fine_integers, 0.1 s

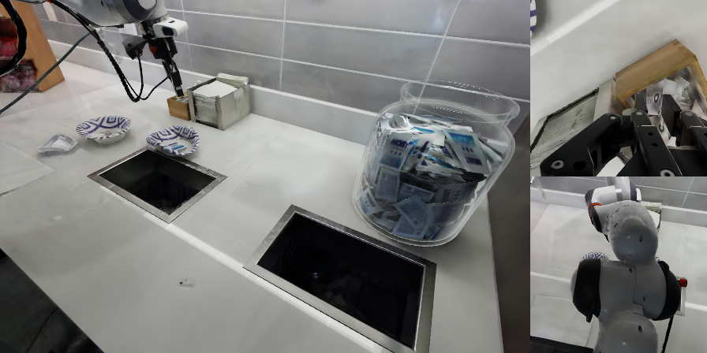R 775 151 95, 15 -7 -99, 46 89 1, 22. Camera 233 -568 395, 66 45 -60, 57 -82 2
77540,15087,9524,7093,28893,-399,2154

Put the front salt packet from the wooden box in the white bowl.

78486,15447,9238,6989,29336,7,2197
